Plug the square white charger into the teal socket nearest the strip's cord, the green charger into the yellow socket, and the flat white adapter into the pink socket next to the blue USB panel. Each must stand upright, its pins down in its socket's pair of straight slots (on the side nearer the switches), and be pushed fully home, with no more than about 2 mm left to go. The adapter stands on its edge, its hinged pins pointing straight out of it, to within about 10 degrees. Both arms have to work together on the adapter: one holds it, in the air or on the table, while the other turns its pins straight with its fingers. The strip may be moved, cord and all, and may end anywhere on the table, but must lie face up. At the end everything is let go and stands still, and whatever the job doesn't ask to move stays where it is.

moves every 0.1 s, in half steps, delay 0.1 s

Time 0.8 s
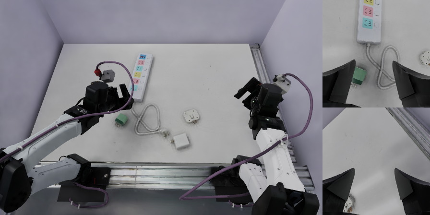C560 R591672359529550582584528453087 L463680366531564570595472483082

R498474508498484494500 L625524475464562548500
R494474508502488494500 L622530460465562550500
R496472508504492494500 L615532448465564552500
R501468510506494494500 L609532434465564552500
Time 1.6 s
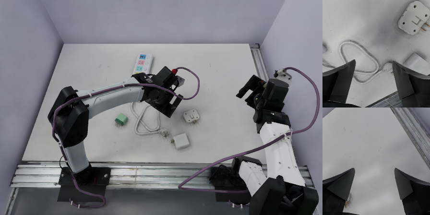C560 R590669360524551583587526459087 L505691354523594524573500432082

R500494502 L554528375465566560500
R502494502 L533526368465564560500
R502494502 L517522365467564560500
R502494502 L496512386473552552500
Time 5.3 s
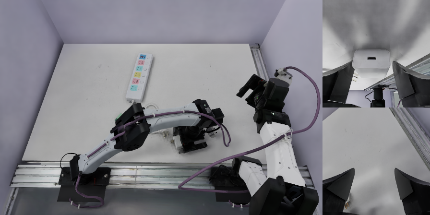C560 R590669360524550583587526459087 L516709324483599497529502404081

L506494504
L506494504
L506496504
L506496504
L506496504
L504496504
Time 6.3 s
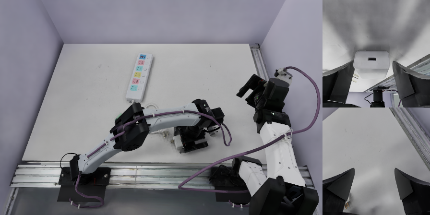C560 R590669360524550583587526459087 L517709324485599497529502404081

L498496500
L498496500
L498496500
hold
L500498500500502500460
L500496500500502500460
L500498500500500500460
L500498500500502500460
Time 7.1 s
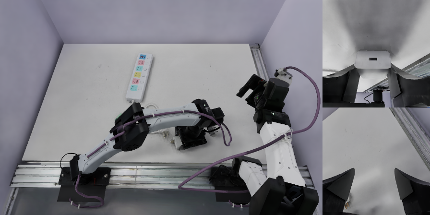C560 R590669360524550583587526459087 L517709324485599497530502404054

L500498502500502500460
L500498502500502500460
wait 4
L500484500
L500470500
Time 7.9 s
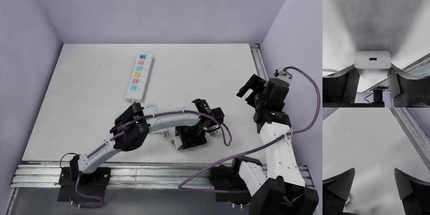C560 R590669360524550583587526459087 L517709324486599497529502404054

L503440514504496496490
L503416528508494492490
L506404570521484477490
L506400608532476464490
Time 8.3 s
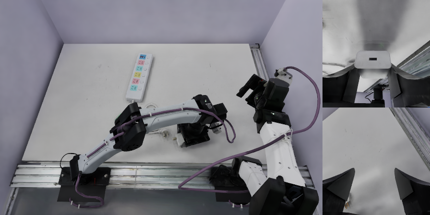C560 R590669360524550583587526459087 L520700326491600500529503404054

L500406644544466452490
L499420670553458445490
L493438675559454441490
L497450672563454439490
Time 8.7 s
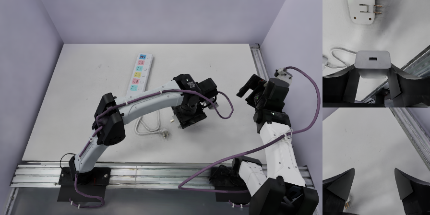C560 R590669360524550583587526459087 L517685344509598518544512411054

L487456665565452437490
L481450665569450432490
L462446654570448430490
L450442649574446428490
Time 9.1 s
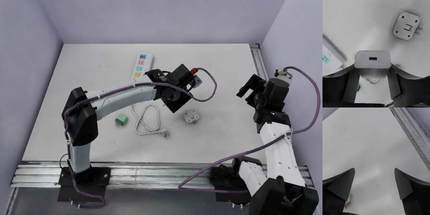C560 R590669360524550583587526459087 L508680363523586545564521426054

L429440636576444428490
L414438625578442426490
L397436602580442426490
L382432584582442426490
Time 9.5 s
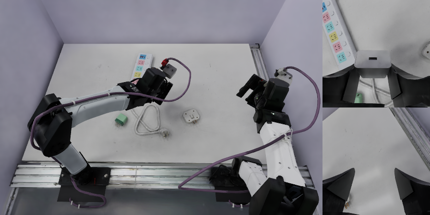C560 R590669360524550583587526459087 L491679377526564573584522451054

L389434568576448430490
L395438556573452434490
L429454552559464447490
L461468550546476458490
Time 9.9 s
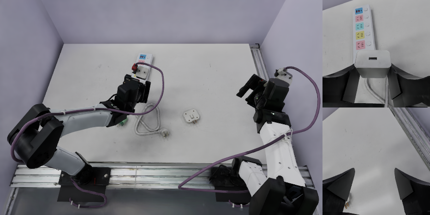C560 R590669360524550583587526459087 L470679384516535592597512478054

L491480549536488466490
L496510544525492475490
L498524532517496481490
L495518526513496485490
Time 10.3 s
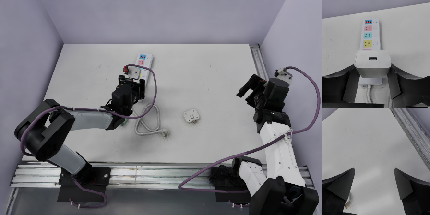C560 R590669360524550583587526459087 L469680389514524596599506484054

L499502518513498485490
L501492512513500485490
L501494510511500487490
L498498508509500487490
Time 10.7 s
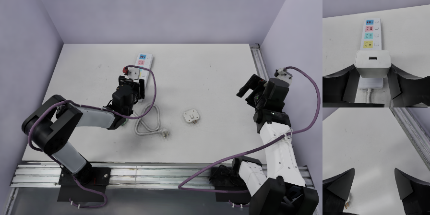C560 R590669360524550583587526459087 L469680390514522597599504485054

L498502506507500490490
L498504506507500490490
L498504506506500492490
L500494506508500492490
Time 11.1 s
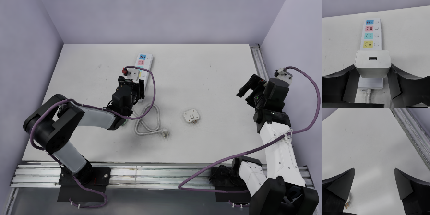C560 R590669360524550583587526459087 L468683391514522597599504485054

L504480506510500491490
L504476506510500491490
L504482504506500494490
L502492502
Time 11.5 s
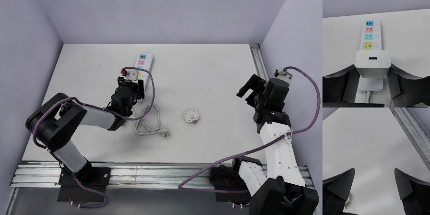C560 R590669360524550583587526459087 L469680391515518597599500485054

hold
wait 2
L498510504
L498518508502500500490
L497522512
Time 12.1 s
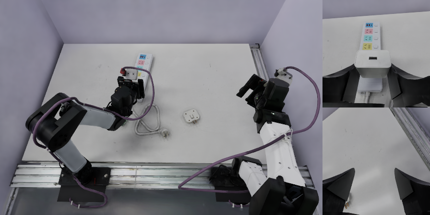C560 R590669360524550583587526459087 L469681392515517597599499485054

L496520508
L496514508
L498508508
L498514508504500500490
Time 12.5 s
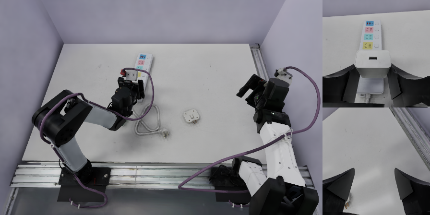C560 R590669360524550583587526459087 L468683393515517597599499485054

L498518508
L498514508
L498506506
L498500504
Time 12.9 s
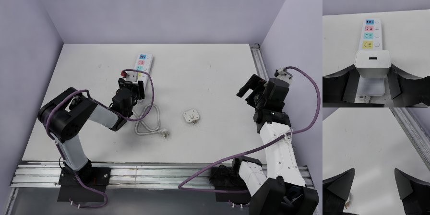C560 R590669360524550583587526459087 L468686394515517597599499485054

hold
hold
hold
hold
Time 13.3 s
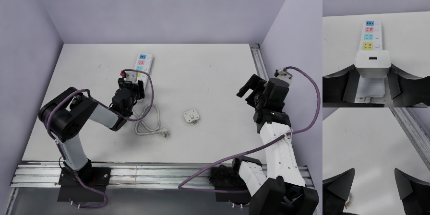C560 R590669360524550583587526459087 L468686394515515598599498485054

hold
hold
hold
hold
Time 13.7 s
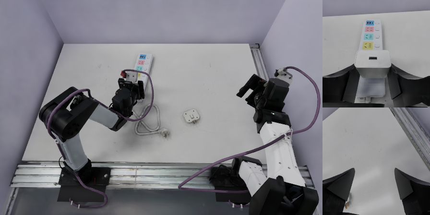C560 R590669360524550583587526459087 L468686394515516598599499485054

L498506506
L497510512
L497514518
L499508520
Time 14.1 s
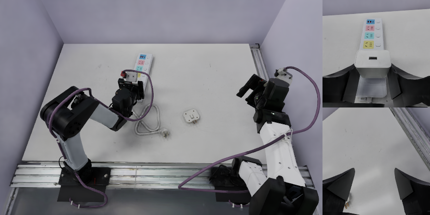C560 R590669360524550583587526459087 L467689395514518597599500486054

L505498520
L509494518506502496490
L509498512
L507502510
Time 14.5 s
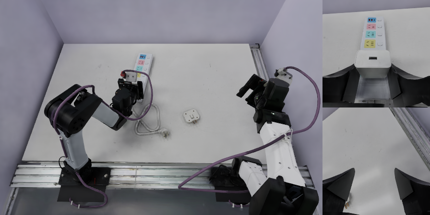C560 R590669360524550583587526459087 L467690397514516598599500486054

L506506508
L506508506
L504510504
L504510504
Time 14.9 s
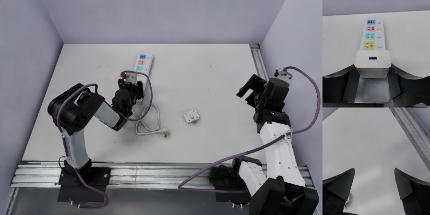C560 R590669360524550583587526459087 L467690397515513598599499485054

L504510504
L504510502
L504510502
L504510502
L504510502
L504510502
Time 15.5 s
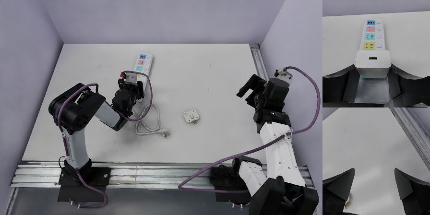C560 R590669360524550583587526459087 L467690398515513598599498485054

L502510500
L500510498
L500504498
hold
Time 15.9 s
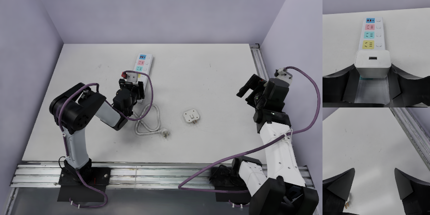C560 R590669360524550583587526459087 L467692398515516598599500485054

L500494500
L500492500
L500492500
L500492500
L500492500
L500494502
L498494502
L500494502
L500504498
L498514496500500500490
L496524494496500502490
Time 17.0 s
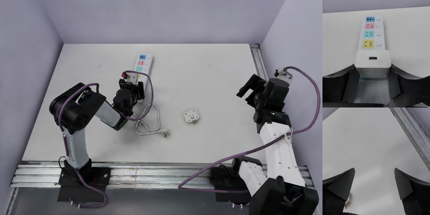C560 R590669360524550583587526459087 L468692398515516598599499485054

L493532490492500504490
L493540486490500509490
L491550484486500509490
L487560481483500511490
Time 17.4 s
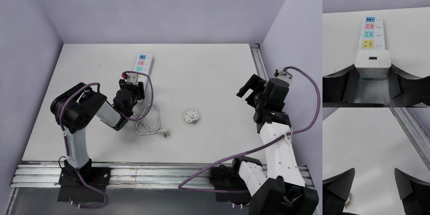C560 R590669360524550583587526459087 L468692398515515598599499485054

L483568479481500513490
L483578473477500515490
L482588469473500517490
L480596465469500520490
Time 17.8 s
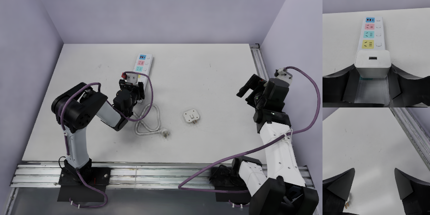C560 R590669360524550583587526459087 L468692398515515598599499485054

L476606463467500522490
L472614459463500524490
L470624456459500526490
L472622453459500526490
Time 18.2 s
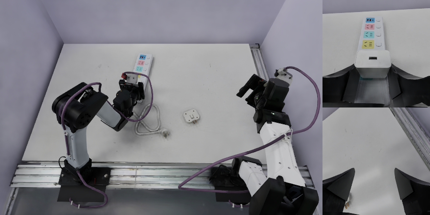C560 R590669360524550583587526459087 L468692398515514598599499485054

L472622453459500526490
L472622455459500526490
L470622456459500526490
L483568475477500515490
L498510496494500504490
L500508500496500502490
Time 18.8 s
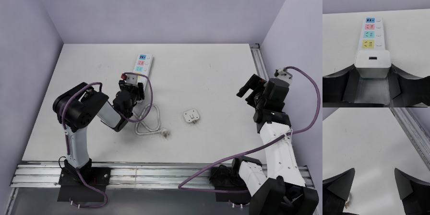C560 R590669360524550583587526459087 L467692398516513598599498485054

L500508502498500502490
L500508500
L500510500
L500510500
L500510500
L500510500
L500510500
L498510500
L500510500
L500510500
L500510500
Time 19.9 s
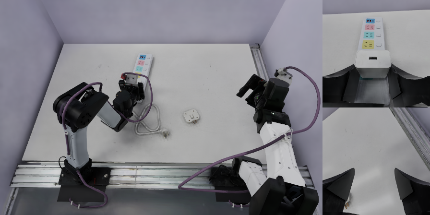C560 R590669360524550583587526459087 L467692398516513598599498485054

L500508500
L500508500
L500508500
L500508500
L498518496492500506490
L495528490486500509490
L493538486485500511490
L489546485483500511490
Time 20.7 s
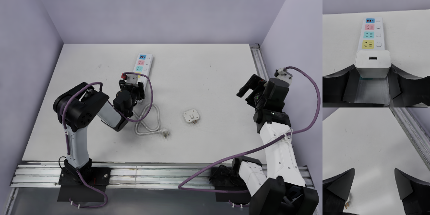C560 R590669360524550583587526459087 L468692398515513598599498485054

L487556481479500513490
L485564477477500515490
L485572473475500517490
L480580469471500518490
L478590467469500520490
L474598463465500522490
L474606457463500524490
L472616453459500526490
L469622450457500528490
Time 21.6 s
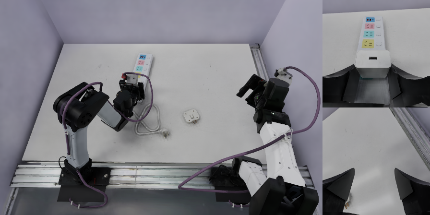C560 R590669360524550583587526459087 L468694398515515598599499485054

L467624448457500528490
L465622448457500528490
L465622448457500528490
L465622448457500528490
L467622448457500526490
L481562473477500513490
L496500496496498502490
L496498498500498500490
L500494500502500498490
L496498500
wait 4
L500498498500500500534
L500498498500500500534
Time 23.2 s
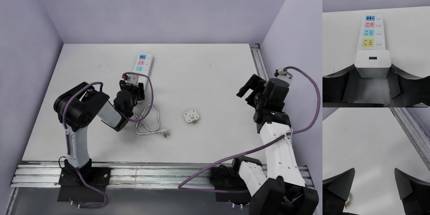C560 R590669360524550583587526459087 L468694398515515598599499485055

L500498498500500500532
L500486500
L500482502506500496500
L500484502506500496500
